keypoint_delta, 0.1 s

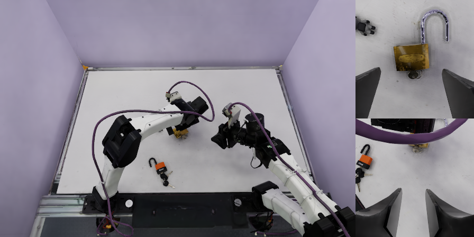R 141 777 384, -70 50 52, 68 23 69, 36. L -4 867 487, -23 82 52, 89 -4 45, 88. Camera 953, -1 86 51, 100 2 0

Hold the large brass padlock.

R501509498497505483484502484 L508507503481500503487493491
